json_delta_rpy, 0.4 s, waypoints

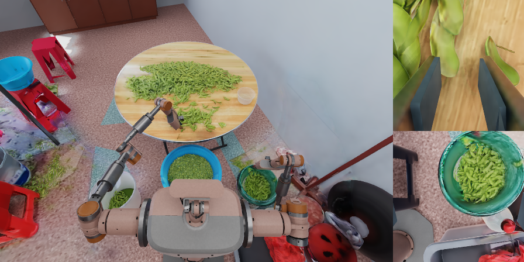R 376 -422 8, 31 -1 -95, -3 -100 0, 78. L 676 103 19, 9 -39 -92, -98 -22 0, 24. Camera -158 7 1156, 57 -1 -82, 0 -100 2

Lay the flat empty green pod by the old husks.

{"right": {"position": {"x": 0.2, "y": 0.0, "z": 0.1}}, "left": {"position": {"x": 5.1, "y": -1.1, "z": 0.5}, "rotation": {"roll": 0.5, "pitch": 0.3, "yaw": 1.0}}}
